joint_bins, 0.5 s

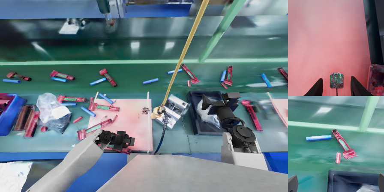R joints 35 -8 -11 145 -6 -37 3, 399 -292 292, 95 -4 -30, 0 -99 11, 89. L joints -33 48 -16 -127 -25 19 63, 197 163 27, -7 -49 -87, -99 13 1, 31. Torso joints -227. Base. Head 0 62. Camera 160 59 748, 46 1 -89, 1 -100 0

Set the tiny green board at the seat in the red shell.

128 128 128 128 128 128 128 253 129 126 125 134 127 123 126 88 128 128 128 128 128 128
